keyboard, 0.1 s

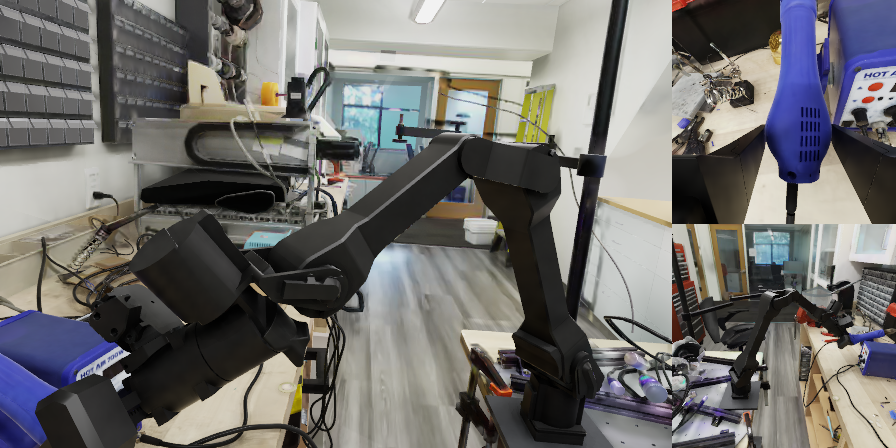R -203 268 339, -81 58 -1, 15 23 96, 52. Camera 381, 1 21 98, 100 -6 0

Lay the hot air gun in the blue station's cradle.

> d1 f5 w2 x40
